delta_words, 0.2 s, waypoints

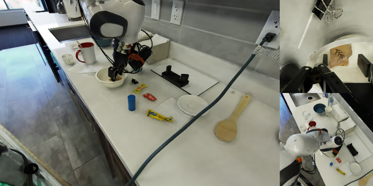R -111 360 563, -28 94 21, -45 7 -89, 52. Camera 393, 0 64 77, 100 0 0

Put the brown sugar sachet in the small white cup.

R left 2 down 10 away 2 tipaway 0 close 1
